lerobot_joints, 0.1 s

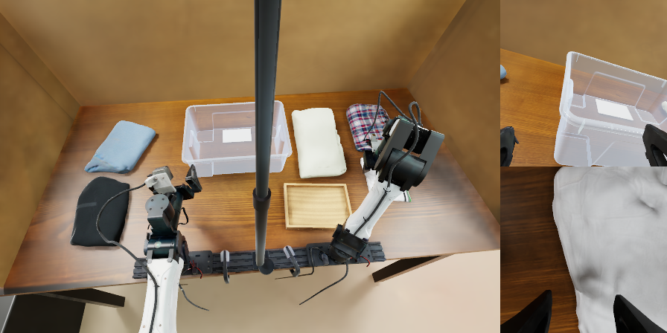R joints -34 110 72 -51 0 -25, 286 -444 38, 1 -1 -100, -21 -98 1, 43. L joints 0 2 0 -4 4 -18, 245 238 182, 99 -6 -8, -3 -95 32, 94. Camera -192 36 874, 54 -3 -84, -6 -100 -1
{"right_j1.pos": -34.4, "right_j2.pos": 110.4, "right_j3.pos": 72.0, "right_j4.pos": -50.5, "right_j5.pos": -0.1, "right_j6.pos": -25.3, "right_grip.pos": 46, "left_j1.pos": 0.1, "left_j2.pos": 1.6, "left_j3.pos": 0.5, "left_j4.pos": -3.8, "left_j5.pos": 4.0, "left_j6.pos": -17.5, "left_grip.pos": 100}

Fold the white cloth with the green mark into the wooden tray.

{"right_j1.pos": -34.3, "right_j2.pos": 111.4, "right_j3.pos": 69.3, "right_j4.pos": -48.5, "right_j5.pos": -0.2, "right_j6.pos": -25.2, "right_grip.pos": 45, "left_j1.pos": 0.1, "left_j2.pos": 1.6, "left_j3.pos": 0.5, "left_j4.pos": -3.8, "left_j5.pos": 4.0, "left_j6.pos": -17.5, "left_grip.pos": 100}
